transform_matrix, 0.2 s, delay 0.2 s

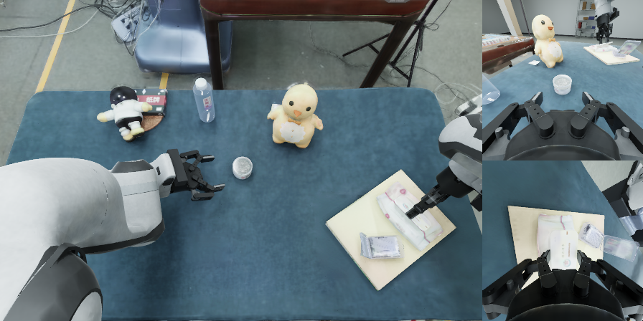R 425 -525 59, -33 34 -88, -42 78 46, 57. L 547 28 63, 30 -83 -47, -94 -34 0, 85. Camera 245 -33 851, 39 -1 -92, -2 -100 0
right matrix: -0.846 -0.420 -0.330 0.425 -0.521 0.781 0.344 -0.525 0.113 0.463 -0.879 0.059; gripper: 0.057
left matrix: 0.163 -0.939 0.302 0.547 -0.445 -0.343 -0.827 0.028 0.880 0.001 -0.474 0.063; gripper: 0.085

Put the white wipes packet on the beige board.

right matrix: -0.843 -0.427 -0.327 0.430 -0.527 0.775 0.349 -0.524 0.104 0.466 -0.878 0.064; gripper: 0.017
